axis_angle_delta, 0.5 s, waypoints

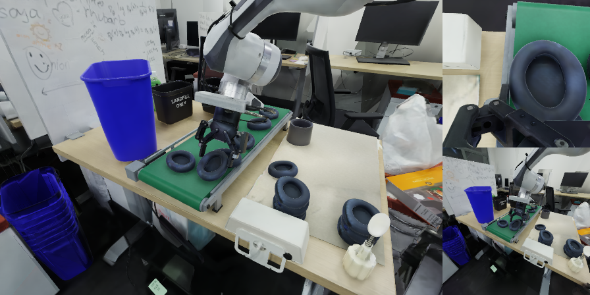R 620 229 104, -21 45 -87, 87 49 4, 89. Camera 180 481 465, 72 -45 -53, -53 -85 0

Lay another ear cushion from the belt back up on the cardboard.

position: -0.2 0.0 0.2; rotation: 0.33 -0.02 -0.95 0.1
